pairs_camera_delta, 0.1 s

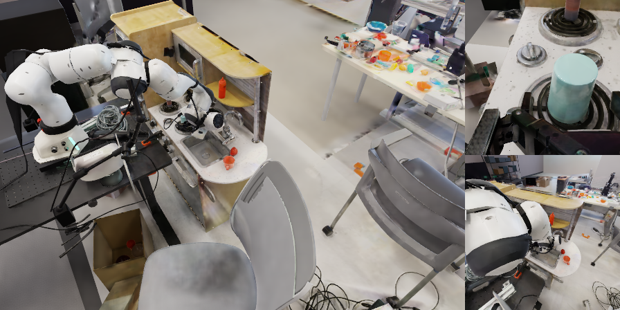R -257 -183 1672, -58 -10 81, 74 -48 47, 87. Camera 1118, 0 -69 -72

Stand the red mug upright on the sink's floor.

position x=+2 y=+7 z=-21 rotation rx=-4.6 ry=+3.0 rz=-2.9 grip=+1
